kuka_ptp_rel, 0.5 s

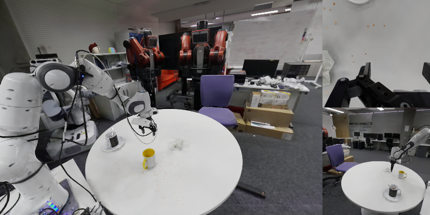R joints -12 25 7 -115 -4 142 -23, 609 -45 129, 2 1 -100, -35 94 0, 82. Camera 127 -690 696, 64 65 -41, 68 -73 -8

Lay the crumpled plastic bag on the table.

PTP_REL {A1 -2.44, A2 6.36, A3 -1.21, A4 9.47, A5 0.30, A6 -3.29, A7 -2.61}
GRIP(82.3)
